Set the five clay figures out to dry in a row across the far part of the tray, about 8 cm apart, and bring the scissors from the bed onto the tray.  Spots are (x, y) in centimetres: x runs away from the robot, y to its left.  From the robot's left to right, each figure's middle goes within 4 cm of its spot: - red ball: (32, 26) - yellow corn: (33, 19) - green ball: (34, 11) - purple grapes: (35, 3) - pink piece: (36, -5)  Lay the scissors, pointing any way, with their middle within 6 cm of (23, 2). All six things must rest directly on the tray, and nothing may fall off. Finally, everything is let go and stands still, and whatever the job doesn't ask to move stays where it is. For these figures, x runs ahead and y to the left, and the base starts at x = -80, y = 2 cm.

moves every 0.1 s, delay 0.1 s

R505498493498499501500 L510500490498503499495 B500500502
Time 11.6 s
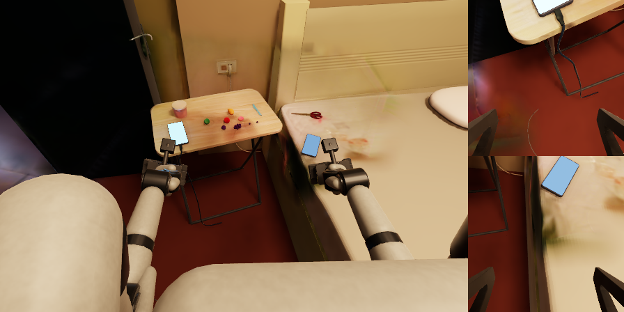C546 R582657388509567574598480506089e576604270 L441656385483566573597524501089e454603267

R509494488497498502500 L520500479495506499495
R512493486497498503489 L528503471493508498488
R514498484496498503489 L528506469492508497492
R511499485497498503494 L523505472493507498495
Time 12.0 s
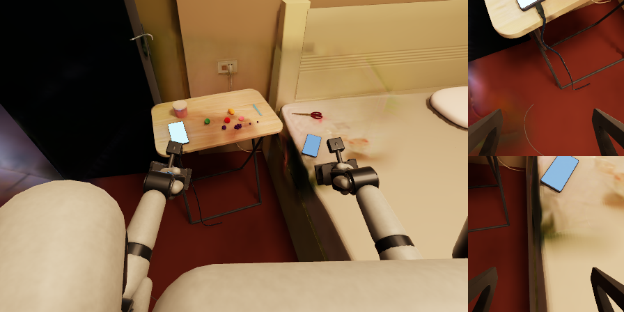C546 R586655383507570571598482508077e579604267 L450656377491571570597522490075e452604262

R511497485497498503493 L524503474494507498491
R512496483496498503492 L526503472493508498491e497503483
R513496482496498503495 L528503470493508498495
R514495482496498503492 L527503470493507498492
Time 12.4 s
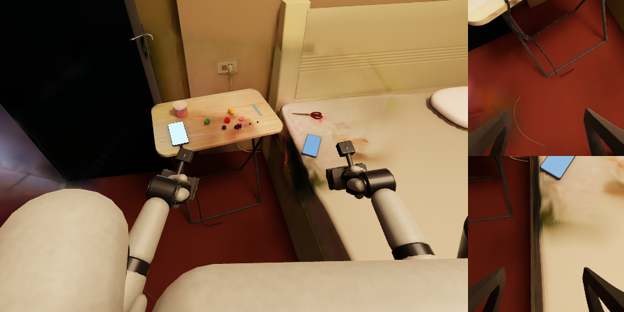C546 R591654377503574567598485511069e584603262 L460656367499577564596519479066e450605256

R513496482496497503492 L527503470493508498492
R514495481496497503495 L526502471493508498495
R514495481495497504491 L527502471493508498491
R513496481495498504491 L527502470493508498491
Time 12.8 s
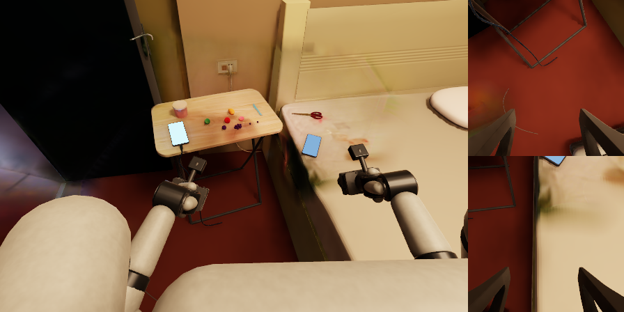C546 R597653370499578563598490515057e590601257 L471656357507582557593515467054e448605251

R513495482496498503500 L527502470493508497495
R512495481496497503500 L527502470493508498500
R513496480495497503500 L527502470493508498500
R512495482496498503500 L526501473493507498500
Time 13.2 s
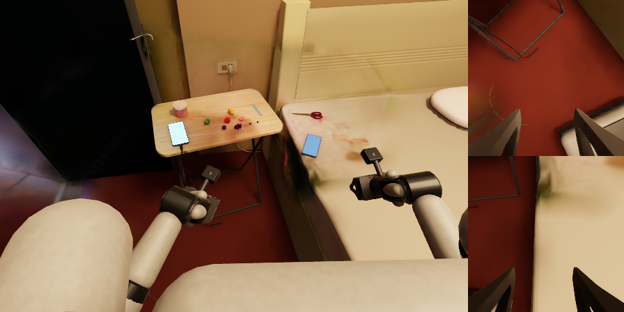C546 R603651362495582557598494518051e595599253 L482656346516586549589509456048e446604249

R506496489498498503500 L515501482495504498500
R504497491498498502500 L513500485496504498500
R504498491498498502500 L513500485496504499500e493496501
R506496492498499502500 L514500484496504499500e493496502
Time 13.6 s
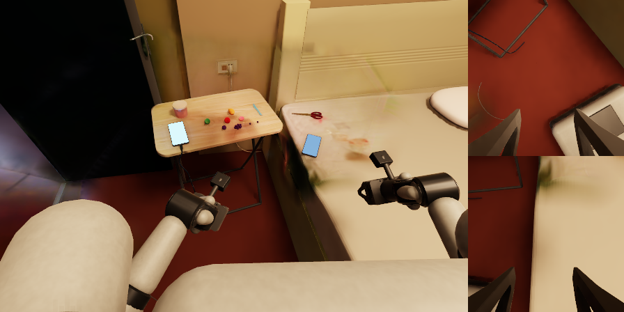C546 R606650358492584555598496520051e598597251 L489657339522588541586503450048e445603248

R504497493498499502500 L508498491498503500500
R501497495 L503497495
R502497496500499502500 L505497495499502500500
R501497496 L506499494
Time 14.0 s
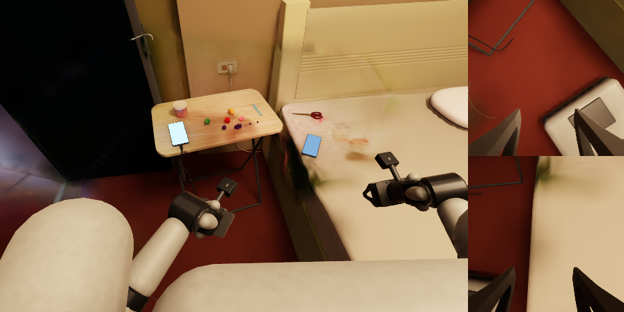C546 R608650356491585553598497520051e600596249 L492657336523589539585501447048e444603248

R501497496499499502500 L505500494499502500500
R500497497 L505498495499501500500
R501497497 L505498495499501500500
R500497499 L503498497e496497504
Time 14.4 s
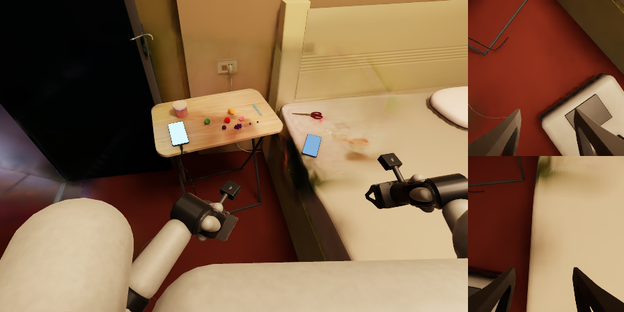C546 R609649354491585552598498521051e600596248 L494657334524590537583500445048e444602248

R498498499 L502498499e496497504
R498498500 L498498502
R498498500 L498499503
R498498501 L498500502
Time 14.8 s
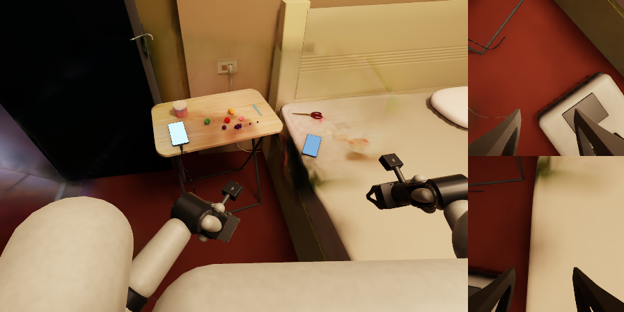C546 R609650354491585552598498521051e600596248 L495657333525590536583499444048e443602249

R499498501 L498500502
R499498501 L498500502
R500498501
hold
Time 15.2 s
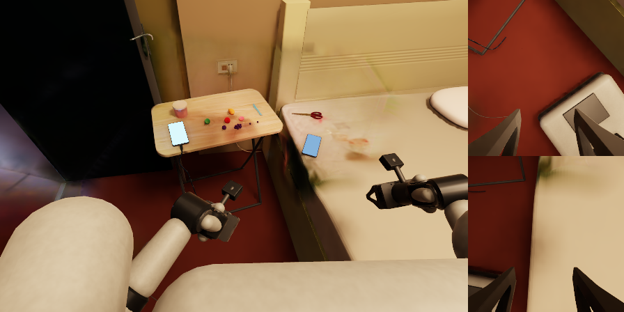C546 R609649354490585552598499521051e600596248 L495657333525590536583499445048e443602249

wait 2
B505499501
B510499503
B515498504
B518497504
B519497505
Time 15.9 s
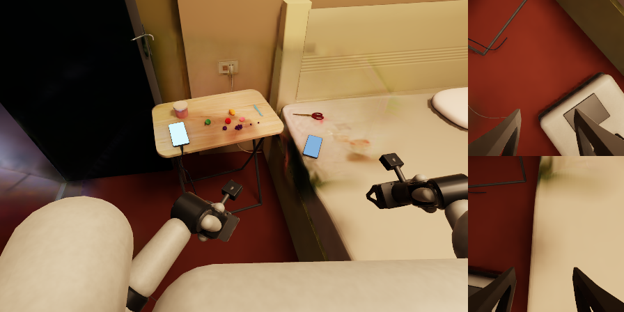C547 R607651353489585552598499521051e598598247 L493659332525590536583500445048e441604248

B519497505
B519497504
B519497504
B520497505
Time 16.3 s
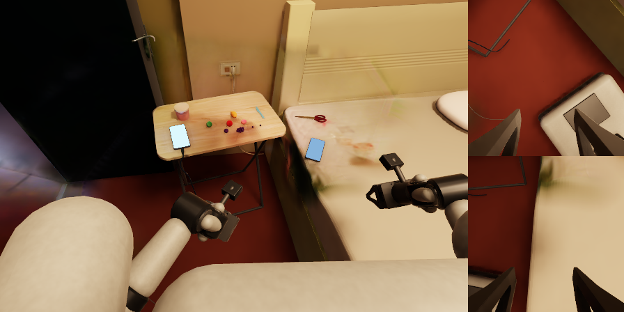C546 R608651349490585552598499521051e599598243 L494659329525590536583500444048e441604245

B520497505
B520497505
B519497505
B519497504
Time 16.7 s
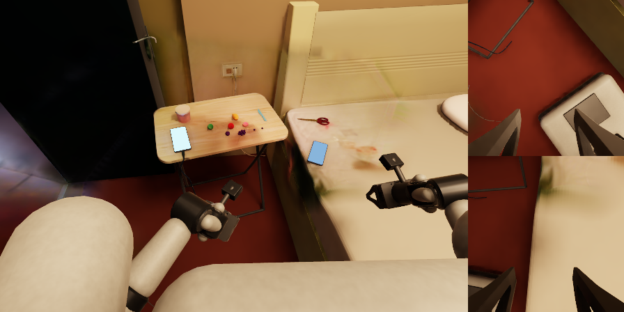C547 R611652352489585552598499521051e603598246 L497660331525590536583500445048e445605247

B519497504
B519497504
B519496505
B519496505
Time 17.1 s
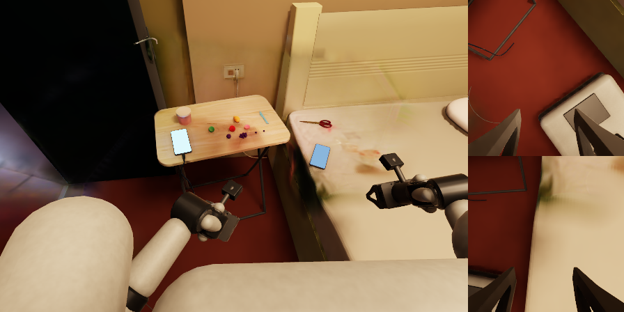C547 R607647352490585552598499521051e598593246 L492654331525590536583500444048e440599247

B519496505
B519497504
B520497504
B520497504
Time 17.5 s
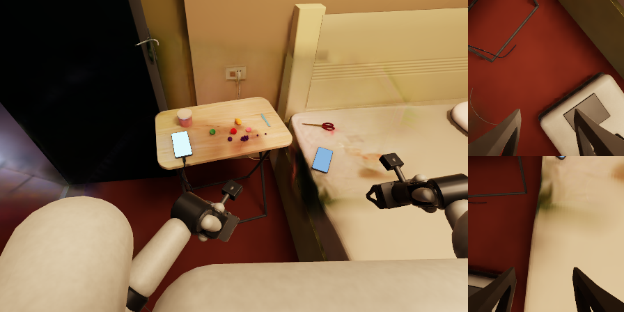C546 R609649352490585552598499521051e600596246 L495657332525590536583500444048e442602248

B520497505
B519497505
B519497505
B519497505
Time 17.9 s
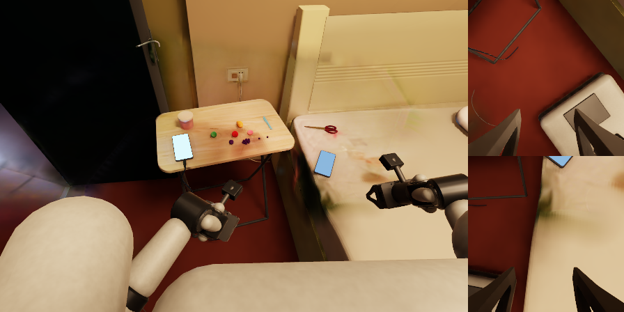C546 R610653353489585552598499521051e602600247 L496661332525590536583500445048e444606248

B519497505
B519497504
B519496504
B519496504
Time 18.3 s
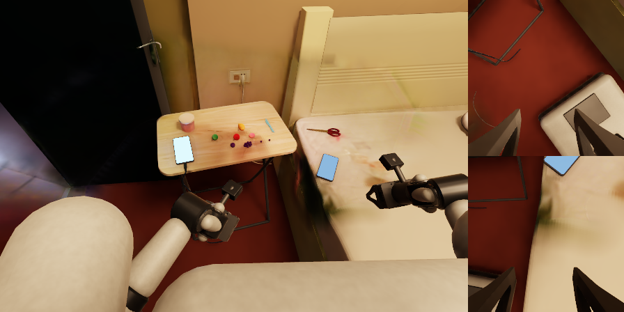C547 R612650350490585552598499521051e603597244 L498658330525590536583500444048e445603246

B519496505
B519497505
B520497505
B519497504
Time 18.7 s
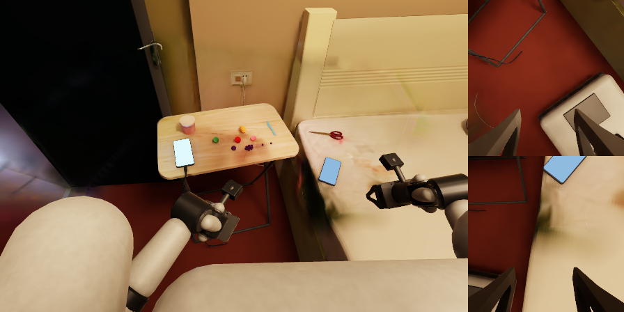C546 R607647355489585552598499522051e599594249 L493655334524590537584500445048e441600249

B519497504
B519497505
B519497505
B520497505
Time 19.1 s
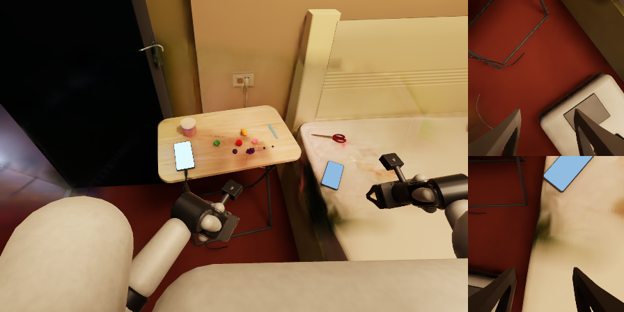C546 R605647354489585552598499521051e596593248 L490654333525590536583500445048e438599249

B520497504
B519496504
B519496505
B519496505
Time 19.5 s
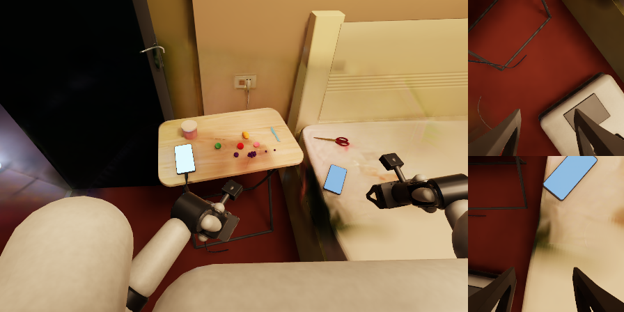C547 R608649352490585552598499521051e599596246 L494657331525590536583500445048e442602247

B519497505
B519497504
B519497504
B519497505
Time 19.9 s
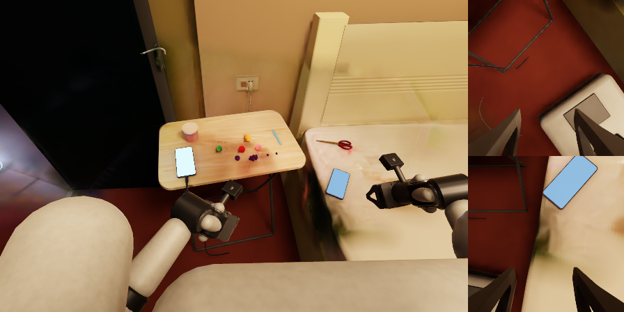C546 R612651352489585552598499521051e604598246 L498659331525590536583500445048e446604247

B519497505
B519497505
B519497504
B519497504
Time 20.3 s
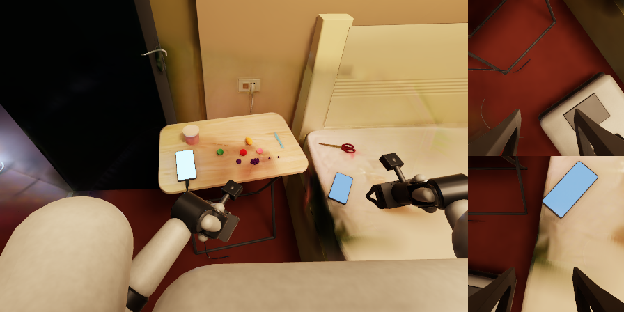C546 R609649354490585552598499521051e600595248 L494656333525590536583500445048e442601249

B519496504
B520496505
B520496505
B520497505
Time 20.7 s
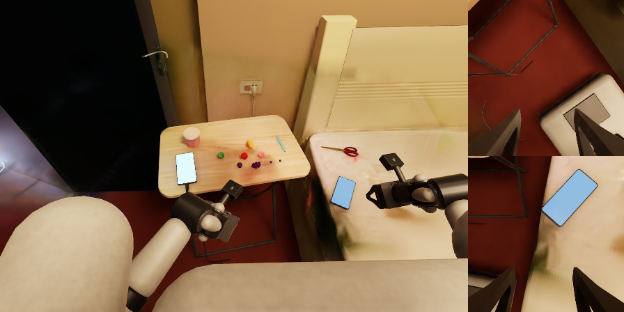C546 R607650354490585552598499521052e598596248 L492657334525590536583500445048e440603250

B519497505
B519497504
B519497504
B519497504
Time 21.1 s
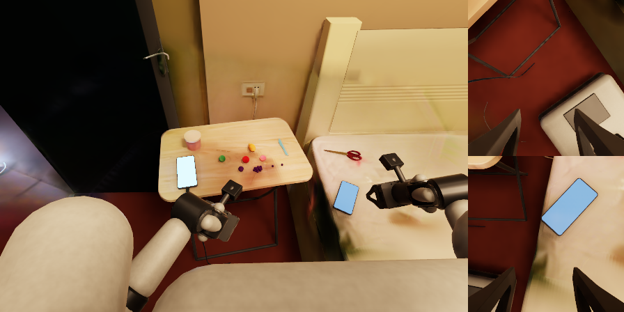C547 R613651352491585552598499518052e600598246 L498659335526590536581500442048e443604252

B519497504
B519497505
B519497505
B519497505
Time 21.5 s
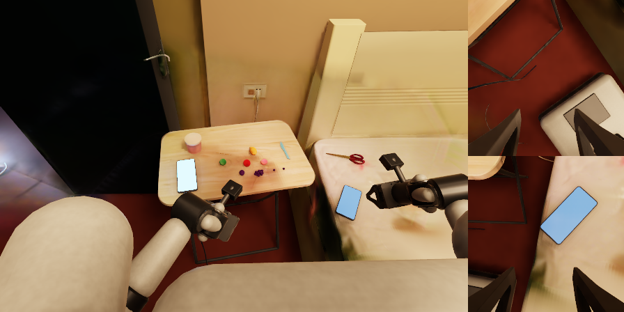C545 R612647357489585552597499522052e604594250 L498655334524590537584500446048e447600250

B519497505
B519497504
B519497504
B519497505
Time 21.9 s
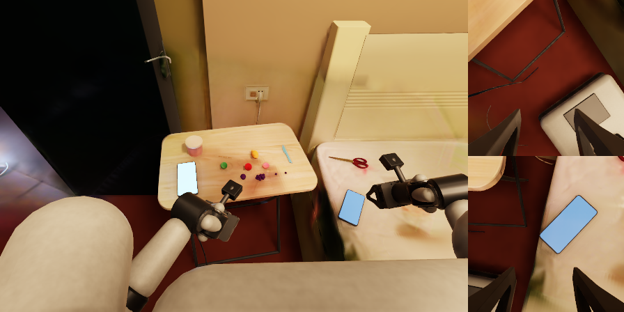C546 R606649351490585552598499520052e597596245 L492657331525590536583500444048e439602248

B519497505
B520497505
B520498505
B520498504
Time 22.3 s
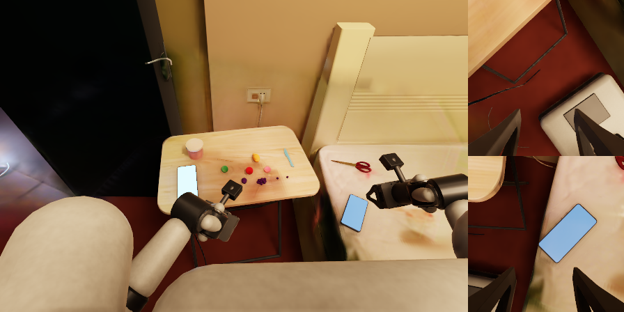C546 R607649354489585552598499521052e598595248 L493656333525590536583500445048e441602249

B519498504
B519498505
B519498505
B519498505
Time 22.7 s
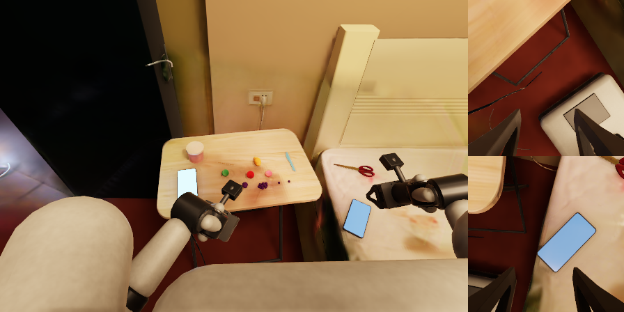C547 R609647352490585552598499521052e600593246 L495654332525590536583500444048e443599248

B519498504
B520498504
B520498504
B520498505
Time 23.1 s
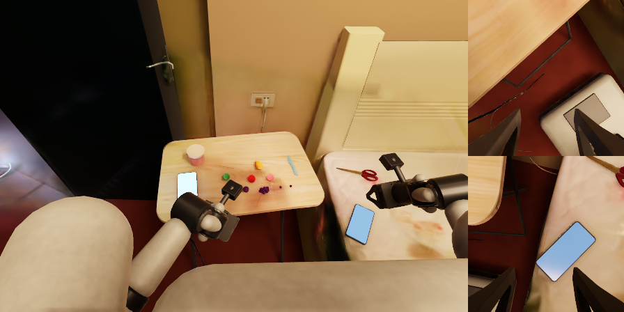C546 R614648354489585552598499521052e606594248 L500655333525590536583500445048e448600249

B519498505
B519499505
B519499505
B519499504
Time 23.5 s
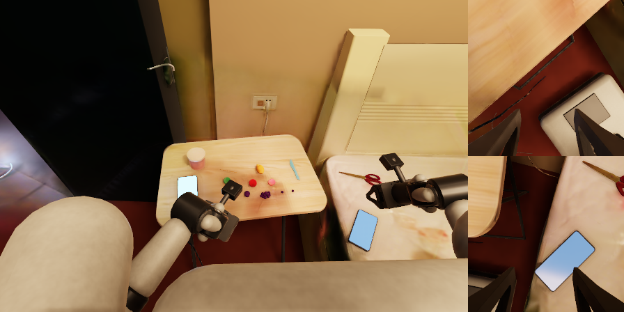C546 R609648350490585552598499520052e600594244 L495655330525590536583500444048e442600246

B520498504
B520498505
B520498505
B519498505
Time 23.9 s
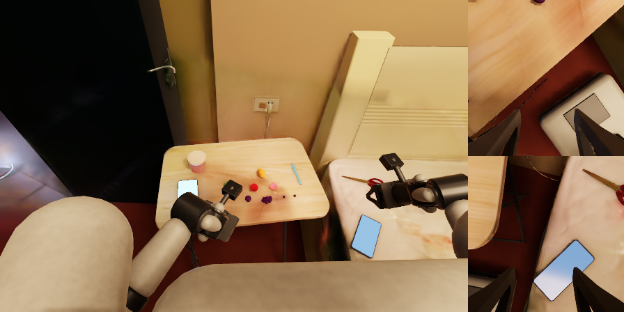C546 R612645352489585552598499522052e604591246 L498652331524590537584500445048e446597246

B519498504
B519498504
B519498504
B520499505
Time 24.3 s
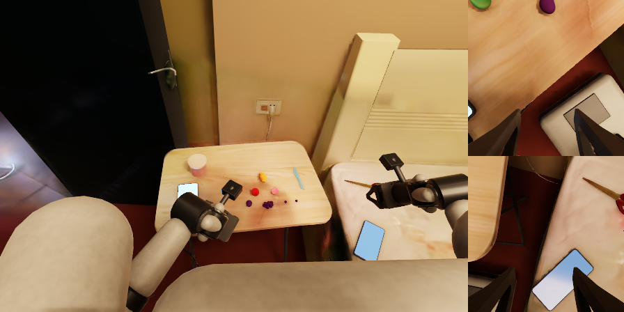C546 R612650357489585552598499522052e604596251 L498657335524590537584500445048e446602251

B520499505
B520499505
B519498505
B519498504
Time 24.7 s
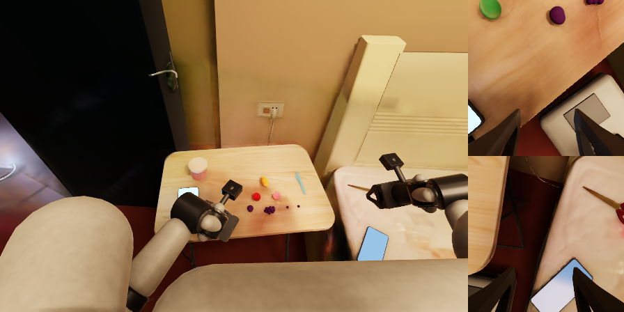C546 R608649354490585552598499520052e598595248 L493656334525590536583500444048e440601250

B519498504
B519498504
B520498505
B520498505
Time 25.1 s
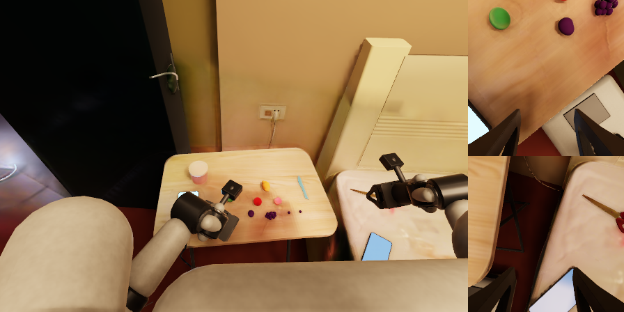C546 R612646351490585552598499521052e603593245 L497654331525590536583500444048e445599247

B520498505
B519498505
B519499504
B519499504
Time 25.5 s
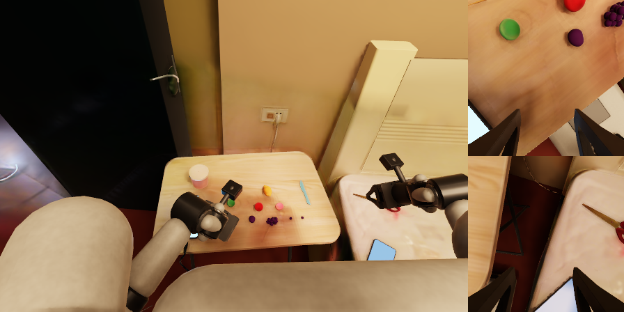C547 R610650350490585552598499520052e600596244 L495657330525590536583500444048e443603246

B519499504
B519498505
B520498505
B520498505
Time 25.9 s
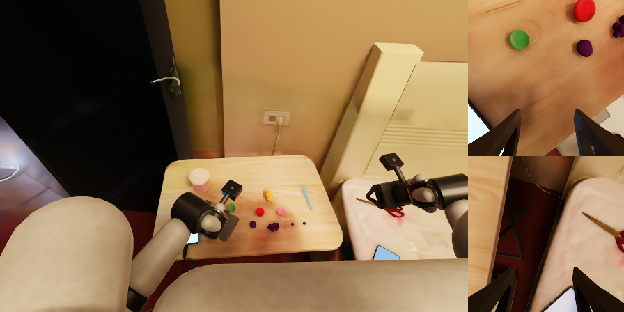C546 R609651353489585552598499521052e601597247 L495658332525590536583500445048e443603248

B520498505
B520498504
B519498504
B519498504
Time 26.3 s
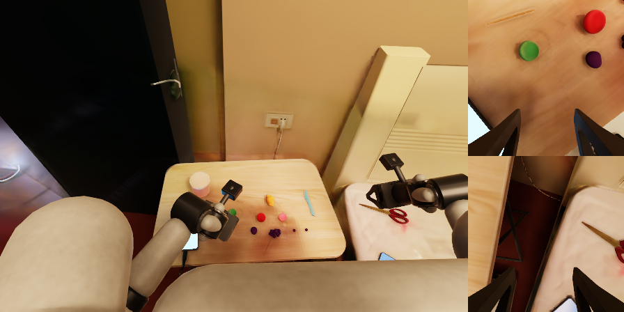C546 R609648352490585552598499521052e600595246 L495656331525590536583500444048e443601247

B519498505
B519498505
B519498505
B520498504
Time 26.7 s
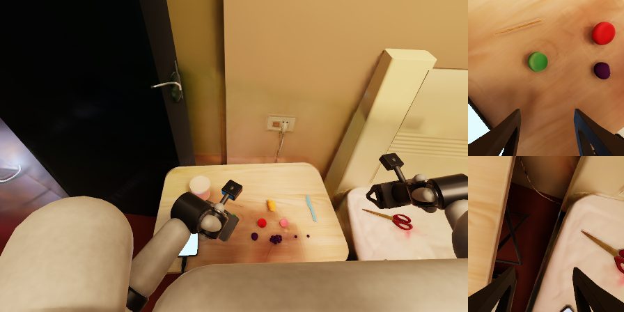C546 R607650356489585552598499522052e599596249 L493657334524590537584500445048e441602250

B520499504
B520499505
B515499503
B509499502
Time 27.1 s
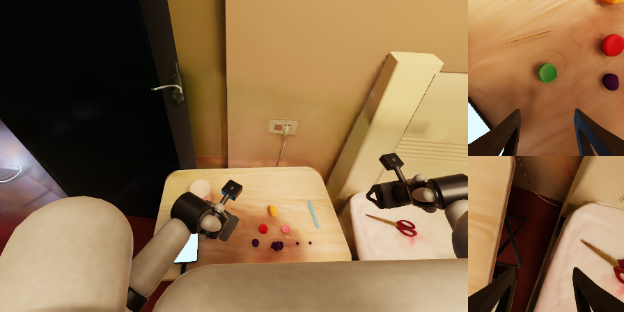C546 R611650353490585552598499521052e602596246 L497657333525590536583500444048e444602248

hold
hold
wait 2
L505511504503501498500
L510522508506501495500
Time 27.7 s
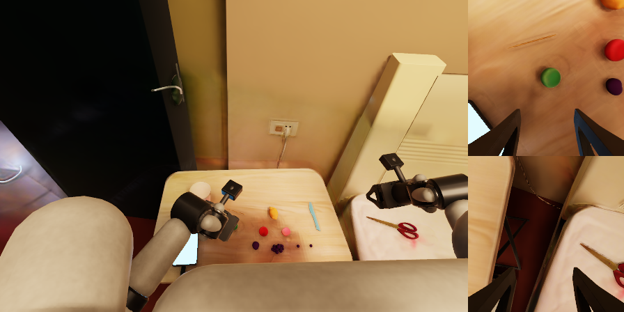C547 R610651351489585552598499521052e601597245 L496659332525589539583500445048e444604246

L512531508506501495500
L513532507504502496500
L513526505501501497500
L511516506
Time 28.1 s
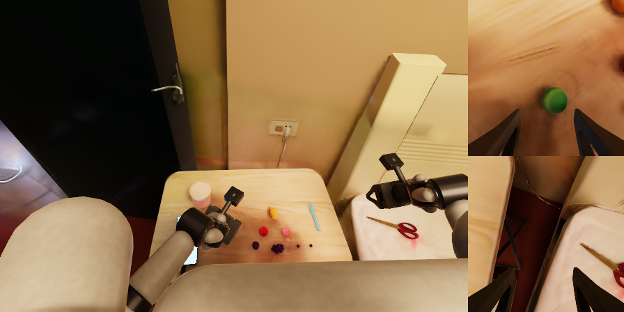C547 R610651351489585552598499521052e601597245 L499672334529585544583501444048e445604246

L508507509
L507505506
L506504503
L506503502
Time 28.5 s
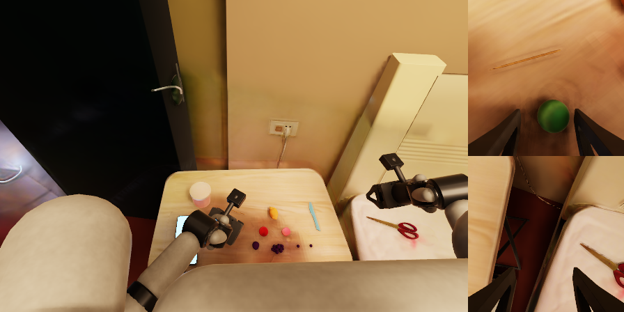C547 R610651351489585552598499521052e601597245 L500675337529585544583501444048e448605248

L505501502500501499494
L504500501500501499494
L504499500500501499488
L504499500500501499488
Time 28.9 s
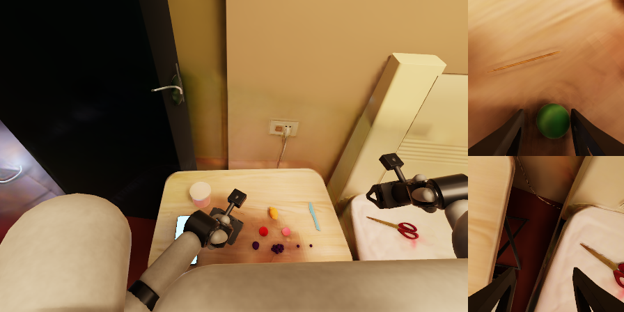C547 R610651351489585552598499521052e601597245 L501675337529585545583501444038e448606248

L503499500500501499488
L503499500500501499488
L502499500500500499488
L501500500500500500488
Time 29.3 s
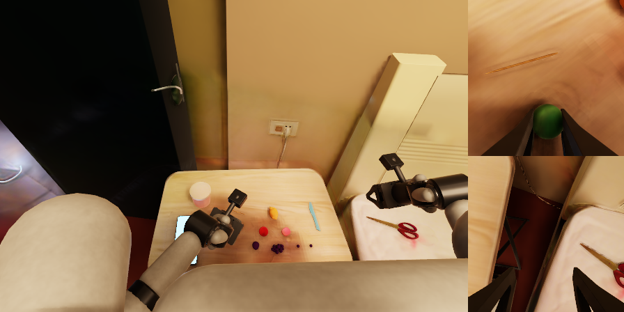C547 R610651351489585552598499521052e601597245 L501675337530584544583500443021e448606248

L501500500500500500488
L501500500500500500494
L500500500500500500494
L500494500500500500494
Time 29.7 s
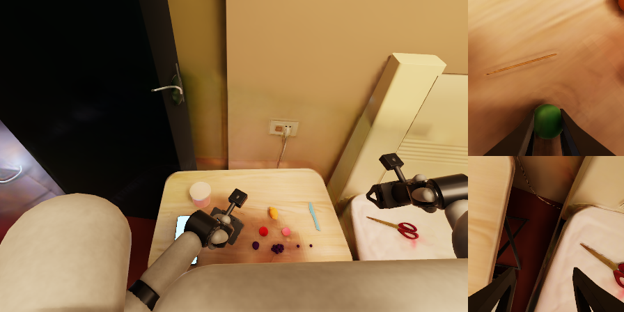C547 R610651351489585552598499521052e601597245 L501675337530584544582500443021e448606248

L500487500500500500504
L500477500
L498473500
L497483500
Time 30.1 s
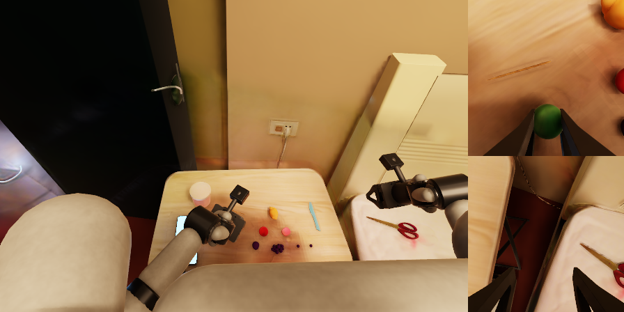C547 R610651351489585552598499521052e601597245 L503668337532584544582499442021e448605248

L495493502
L494500500
L494500500
L495499501
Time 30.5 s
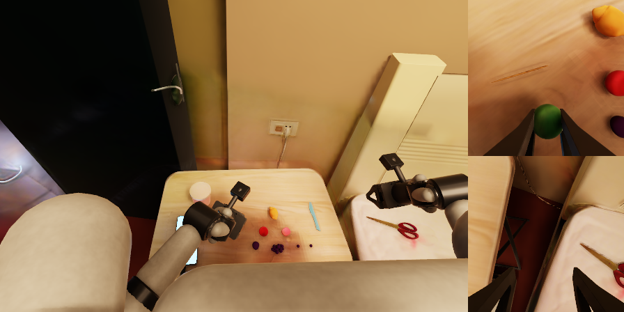C547 R610651351489585552598499521052e601597245 L503666337532584544582499442021e447605248

L495499501
L497499500
L498499500
hold
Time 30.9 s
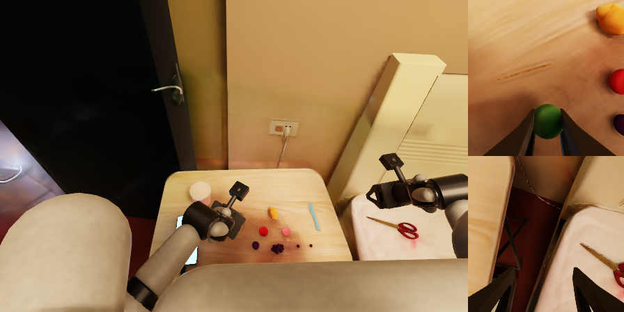C547 R610651351489585552598499521052e601597245 L502666337531584544582500443021e447605249

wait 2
L507498512
L514495525
L521493536501501499500
L524494536
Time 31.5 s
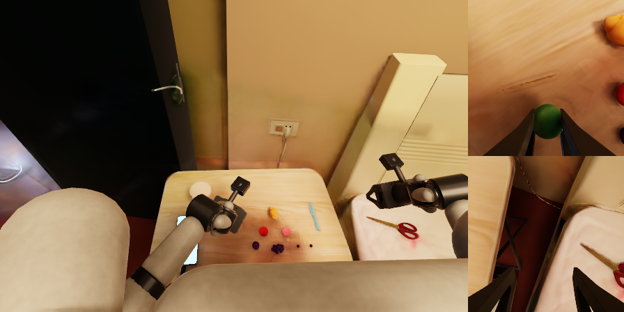C547 R610651351489585552598499521052e601597245 L505665345530584545583501444021e450605255

L521497531500503499500
L522497531
L522498533
L525498535
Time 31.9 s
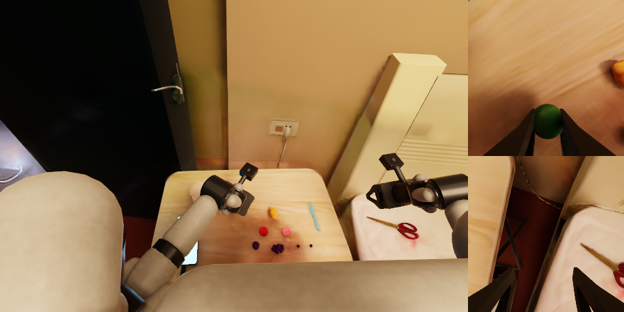C547 R610651351489585552598499521052e601597245 L510666357529585543582501443021e457604266

L520496522501502498500
L520497522501503498500
L520502526
L522502529
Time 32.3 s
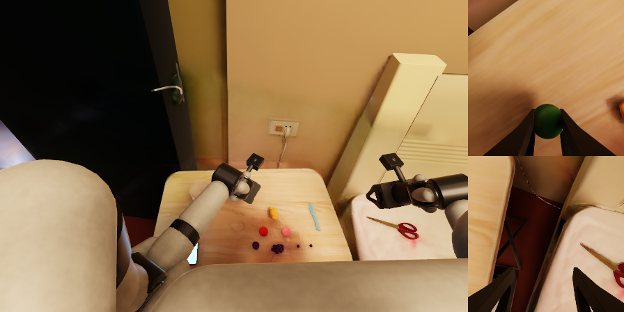C547 R610651351489585552598499521052e601597245 L516667366530585542581500442021e464601275

L520496524502502498500
L513502517
L509510511
L507513507
